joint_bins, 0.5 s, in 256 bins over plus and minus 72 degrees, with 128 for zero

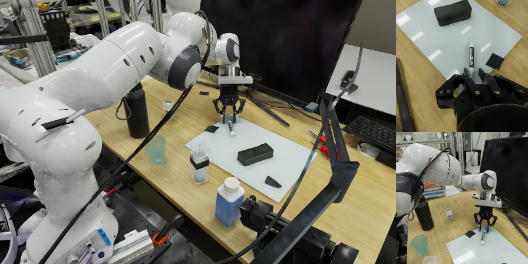R joints 4 71 15 -47 -30 88 -28, 663 48 18, -39 -37 -84, -70 71 1, 39. Camera -95 -460 645, 59 53 -60, 67 -74 0

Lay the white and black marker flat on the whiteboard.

129 117 128 131 130 116 124 122
